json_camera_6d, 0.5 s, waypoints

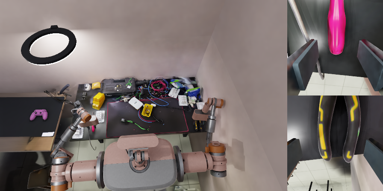R 459 232 1398, -1 66 75, 100 8 -5, 71. L -425 263 1384, 1 54 84, 98 -17 10, 44. Camera 1353, -1 -55 -84
{"right": {"position": [0.459, 0.232, 1.398], "rotation": [0.094, -0.745, 0.660, 0.996, 0.079, -0.052], "gripper": 0.071}, "left": {"position": [-0.425, 0.263, 1.384], "rotation": [-0.192, -0.824, 0.534, 0.981, -0.167, 0.095], "gripper": 0.044}}

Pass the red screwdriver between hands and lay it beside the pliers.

{"right": {"position": [0.353, 0.156, 1.366], "rotation": [0.002, -0.769, 0.639, 0.923, 0.248, 0.295], "gripper": 0.055}, "left": {"position": [-0.425, 0.285, 1.416], "rotation": [-0.208, -0.820, 0.533, 0.978, -0.180, 0.104], "gripper": 0.027}}
